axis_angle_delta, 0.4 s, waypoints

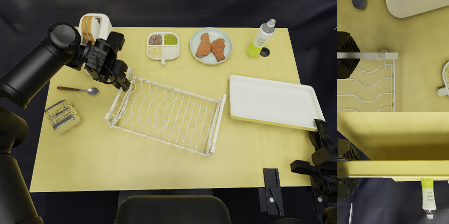R 365 -593 76, 94 -16 -31, 30 -5 95, 27. L 512 173 113, 4 -2 -100, -30 -95 0, 10. Camera 152 -2 870, 32 -1 -95, 0 -100 1

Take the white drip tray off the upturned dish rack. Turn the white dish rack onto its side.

right position: 0.2 0.0 -1.9; rotation: 0.47 0.87 -0.16 1.4; gripper: 0.0
left position: 0.0 0.0 0.0; rotation: -0.91 -0.20 -0.36 0.3; gripper: 0.0
